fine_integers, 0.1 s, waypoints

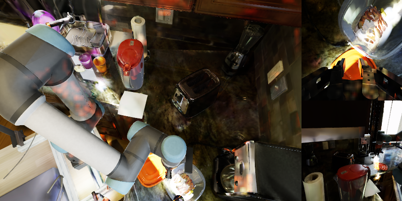R 330 -318 135, 2 -2 -100, -64 -77 1, 28. Camera 195 -385 962, 25 41 -88, 85 -53 0
33035,-31837,13477,29366,-10699,424,2807

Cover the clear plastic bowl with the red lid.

27518,-21215,10104,31394,-1655,85,2807
